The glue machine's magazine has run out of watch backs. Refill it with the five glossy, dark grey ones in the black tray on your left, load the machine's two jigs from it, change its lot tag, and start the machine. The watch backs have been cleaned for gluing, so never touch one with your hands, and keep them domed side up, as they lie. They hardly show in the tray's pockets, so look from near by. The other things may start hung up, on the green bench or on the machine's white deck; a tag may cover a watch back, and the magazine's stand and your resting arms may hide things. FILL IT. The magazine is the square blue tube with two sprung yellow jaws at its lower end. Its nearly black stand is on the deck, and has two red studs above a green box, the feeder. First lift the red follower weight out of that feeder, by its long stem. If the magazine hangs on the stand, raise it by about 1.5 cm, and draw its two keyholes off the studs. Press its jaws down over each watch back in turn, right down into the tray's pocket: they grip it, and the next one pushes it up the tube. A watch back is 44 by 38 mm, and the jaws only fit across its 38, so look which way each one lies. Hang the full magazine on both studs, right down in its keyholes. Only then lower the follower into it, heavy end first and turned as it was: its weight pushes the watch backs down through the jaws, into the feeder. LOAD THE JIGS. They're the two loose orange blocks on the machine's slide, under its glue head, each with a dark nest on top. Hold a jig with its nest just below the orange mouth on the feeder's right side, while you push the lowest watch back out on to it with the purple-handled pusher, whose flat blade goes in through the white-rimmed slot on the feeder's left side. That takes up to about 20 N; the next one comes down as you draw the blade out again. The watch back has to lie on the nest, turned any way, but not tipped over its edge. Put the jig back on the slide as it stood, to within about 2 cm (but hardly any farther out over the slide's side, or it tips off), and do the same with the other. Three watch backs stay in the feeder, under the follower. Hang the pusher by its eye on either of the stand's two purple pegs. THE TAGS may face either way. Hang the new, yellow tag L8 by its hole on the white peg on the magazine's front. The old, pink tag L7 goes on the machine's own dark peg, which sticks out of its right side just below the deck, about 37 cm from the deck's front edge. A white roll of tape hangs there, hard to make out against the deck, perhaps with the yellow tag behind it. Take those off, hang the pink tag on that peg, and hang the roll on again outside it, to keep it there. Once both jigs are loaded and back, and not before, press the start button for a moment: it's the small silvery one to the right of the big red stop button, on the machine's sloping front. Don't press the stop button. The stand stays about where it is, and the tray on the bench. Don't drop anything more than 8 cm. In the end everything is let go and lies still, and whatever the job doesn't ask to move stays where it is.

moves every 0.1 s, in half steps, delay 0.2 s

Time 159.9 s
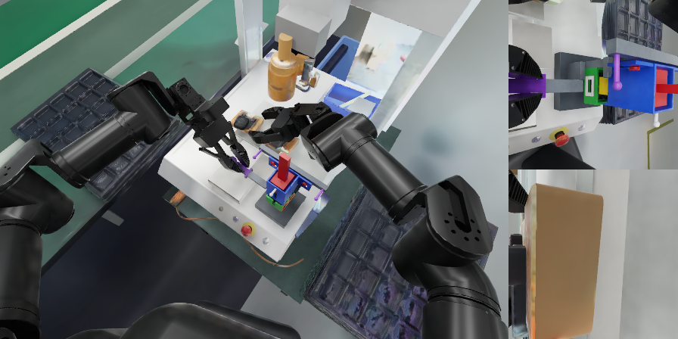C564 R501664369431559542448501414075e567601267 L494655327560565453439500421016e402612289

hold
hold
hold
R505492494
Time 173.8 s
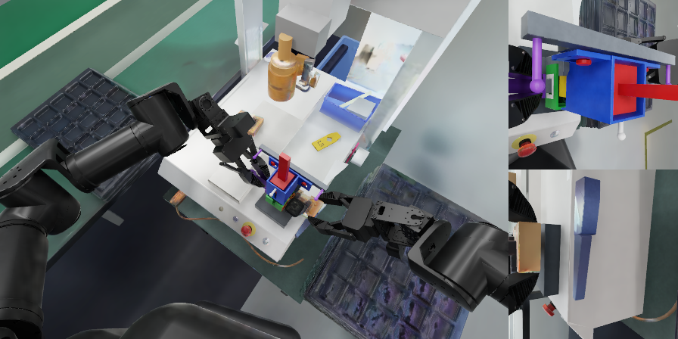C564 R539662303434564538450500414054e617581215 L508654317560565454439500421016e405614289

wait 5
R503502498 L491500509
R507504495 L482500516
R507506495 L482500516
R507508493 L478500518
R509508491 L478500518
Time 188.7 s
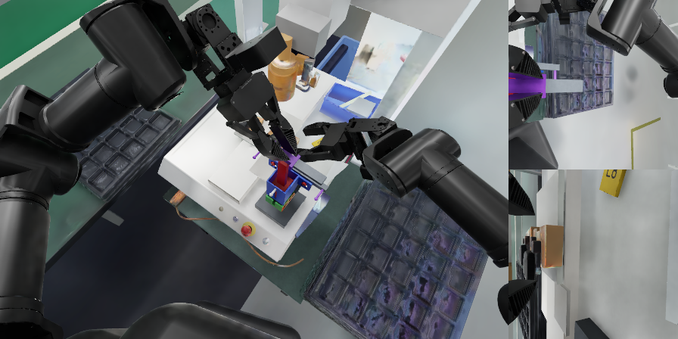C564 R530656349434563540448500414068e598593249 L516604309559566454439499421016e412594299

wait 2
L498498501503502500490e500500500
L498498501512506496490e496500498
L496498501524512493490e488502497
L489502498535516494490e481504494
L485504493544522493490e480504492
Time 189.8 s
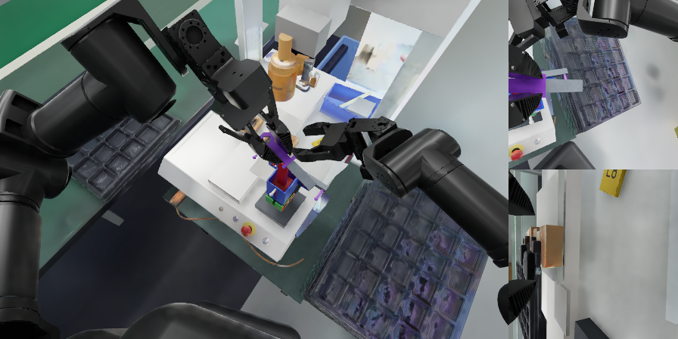C564 R530656349434563540448500414068e598593249 L514604309557577471426532441016e407595297

L465518478568540506490e467504484
L462522481567540508490e468504483
L461522483564538511490e468504483
L461524486561534513490e471504484
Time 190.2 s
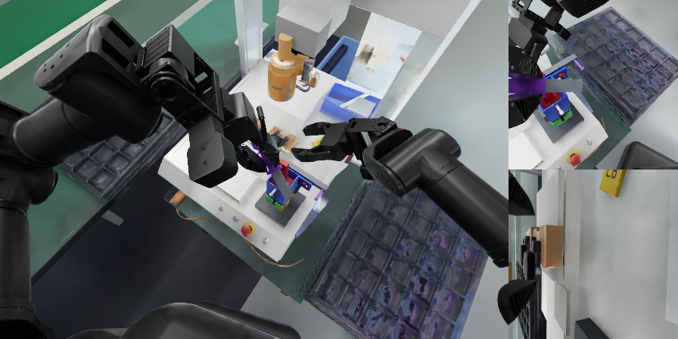C564 R530656349434563540448500414068e598593249 L507607306551586497415550483016e401596295

L462522488556532514490e474502484
L466520490548528515490e478502486
L470514497539522514490e483500490
L478510496530516511490e486500490
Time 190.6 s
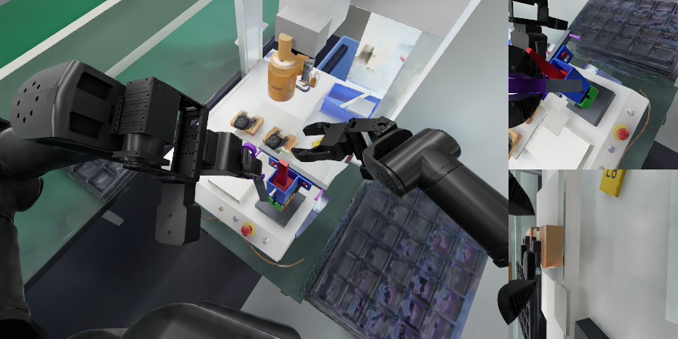C564 R530656349434563540448500414068e598593249 L500611304545586522412540524016e396596292

L484506499519508506490e491500494
L493504500508504501490e495502496
L497502500
hold
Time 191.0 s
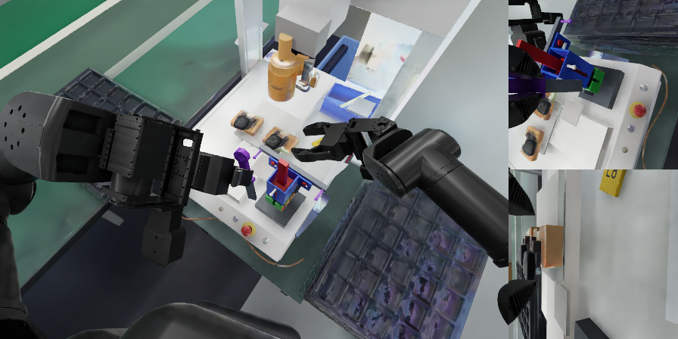C564 R530656349434563540448500414068e598593249 L496612303543584533413530539016e394596290

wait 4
L501506504503500500490e500502500
L504520517508502501490e499506498
L508542529517506503490e495512493
L508562539523508505490e493518490
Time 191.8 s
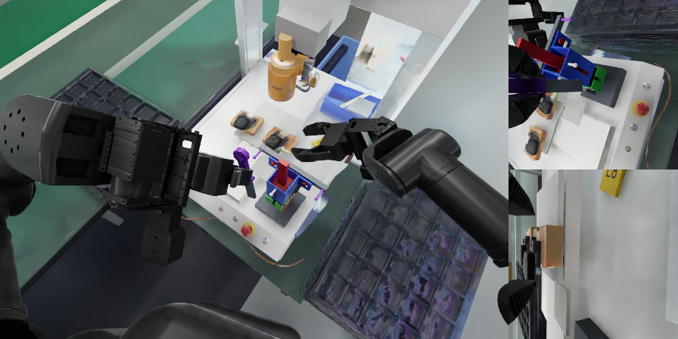C564 R530656349434563540448500414068e598593249 L496613304544583536413529540016e393597290

L505578538526512509490e491522487
L500586532525516511490e490524485
L494590526523516515490e490522485
L490584520519514516490e491520487
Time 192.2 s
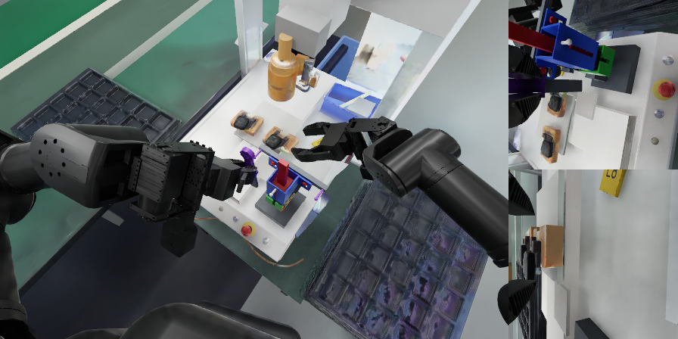C564 R530656349434563540448500414068e598593249 L498625312544576548416517551016e392600288

L488570511512512513490e492516489
L491546504507508510490e494510492
L496522501502504503490e498504497
L499508498
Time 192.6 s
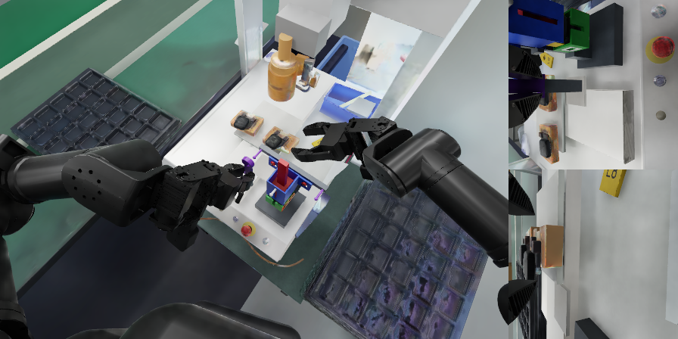C564 R530656349434563540448500414068e598593249 L496639316542573554420501560016e390604286

hold
hold
hold
hold
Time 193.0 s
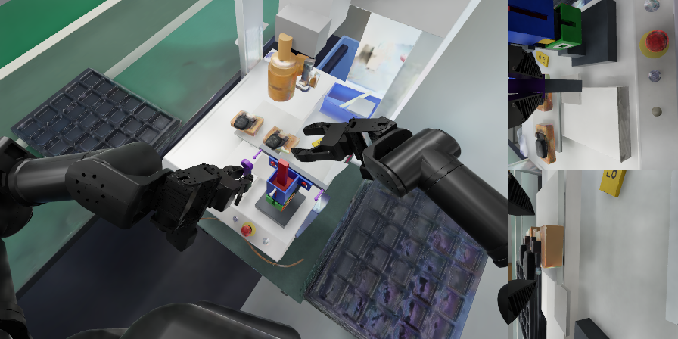C564 R530656349434563540448500414068e598593249 L496641316542573554421501561016e390604285

L506498505498500501490
L513498511497500502490
L514500512
L510502510
L508502511
L508500514
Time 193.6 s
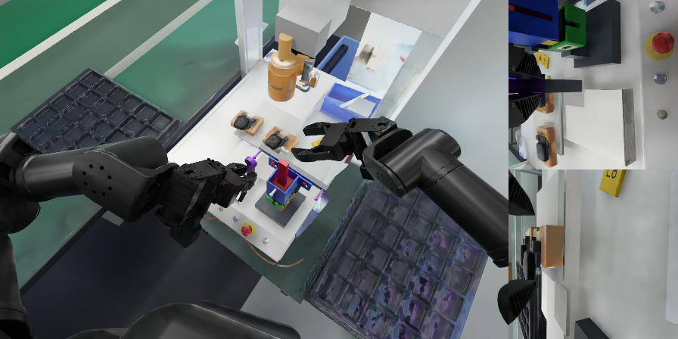C564 R530656349434563540448500414068e598593249 L498641318541574553421501561016e393604287

L508500511
L505502507
L505502507
L506502508
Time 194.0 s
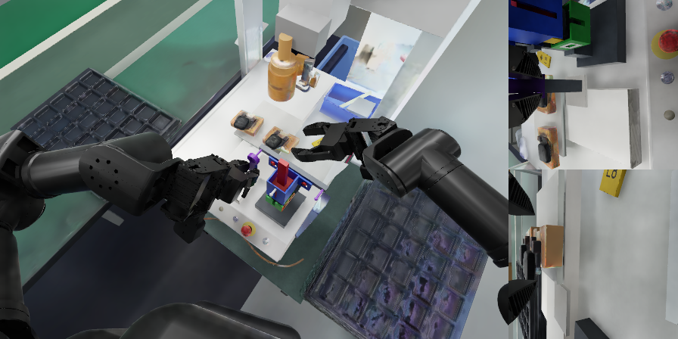C564 R530656349434563540448500414068e598593249 L500641320541574553421501561016e394604288

L506500508
L506500508
L506502508
L505502507
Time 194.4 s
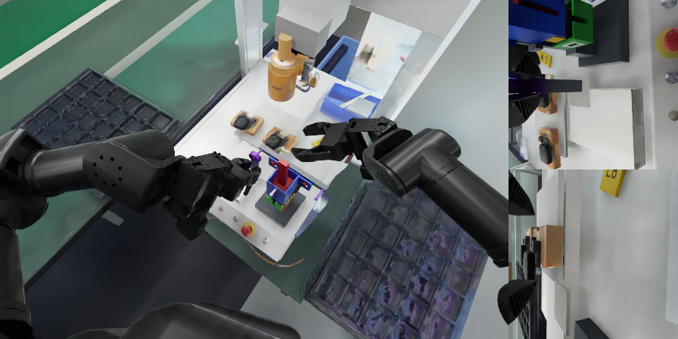C564 R530656349434563540448500414068e598593249 L500641321541574553421501561016e395604289

L503502505
L505502504
L506502505
L505500507
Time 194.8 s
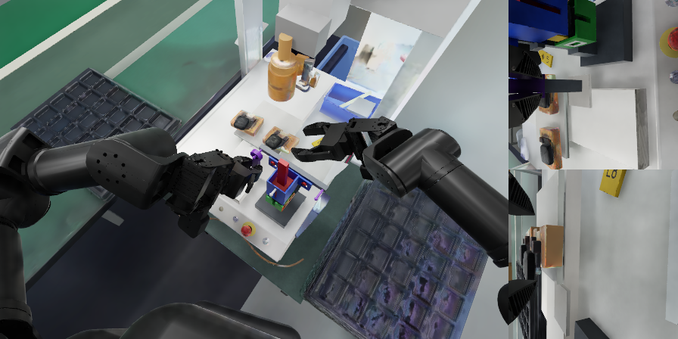C564 R530656349434563540448500414068e598593249 L501641322541574553421501561016e396604289

L505500507
L503504505
L501508502
L500508500
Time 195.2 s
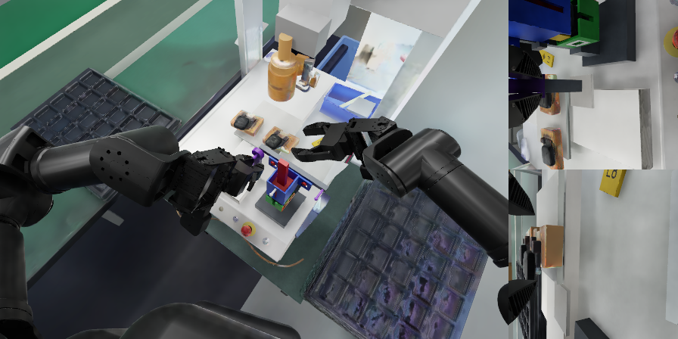C564 R530656349434563540448500414068e598593249 L502640323541574553421501561016e397604290

L500510500
L500506500
L500504500
hold
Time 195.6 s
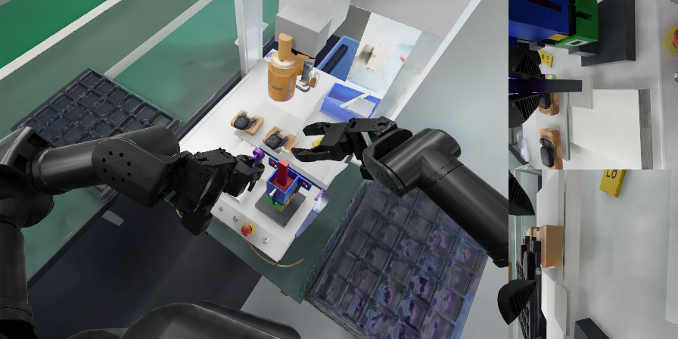C564 R530656349434563540448500414068e598593249 L502641323541574553421501561016e397605290

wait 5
L500500500498500501514
L500500500498500501512
L498500501501500502510
hold
